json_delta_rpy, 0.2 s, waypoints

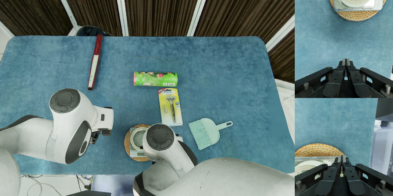R 262 -27 43, -3 -1 -100, -99 -12 3, 1. L 321 207 98, -1 1 -100, -99 -11 0, 1. Camera 183 3 829, 38 3 -92, 10 -99 1

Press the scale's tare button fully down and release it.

{"right": {"position": {"x": 0.4, "y": 1.9, "z": 1.8}, "rotation": {"roll": 0.0, "pitch": -0.1, "yaw": 0.1}, "grip": 0.00}, "left": {"position": {"x": -0.1, "y": 0.2, "z": -0.1}, "grip": 0.00}}
